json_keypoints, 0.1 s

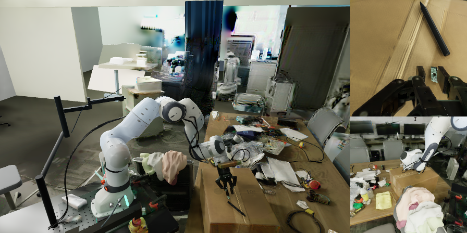R 573 -251 282, -18 -66 -73, -97 26 -1, 24. Camera -205 -900 1215, 48 78 -41, 85 -52 0
{"arm": {"points": [594.1, -171.5, 369.8, 594.3, -256.6, 282.4, 551.7, -245.1, 282.2]}}

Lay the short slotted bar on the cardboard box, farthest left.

{"arm": {"points": [598.9, -135.4, 432.0, 596.3, -220.4, 344.5, 554.2, -208.0, 344.7]}}
